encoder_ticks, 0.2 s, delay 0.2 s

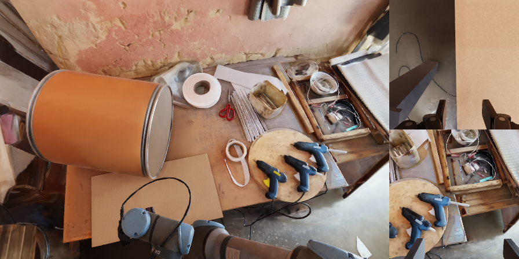R joints -72 -54 -111 -79 82 14, 373 -367 431, 48 -1 -88, 2 -100 2, 87. L joints -16 -51 -151 -70 90 -28, 182 455 97, 1 1 -100, 98 21 1, 45. Camera 133 298 1058, 45 0 -89, 0 -100 0
1224,1432,786,1150,2986,2208,87,1869,1465,335,1257,3071,1730,45

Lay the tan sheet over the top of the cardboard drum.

1224,1432,786,1150,2986,2208,88,1874,1388,257,1411,3072,1735,46
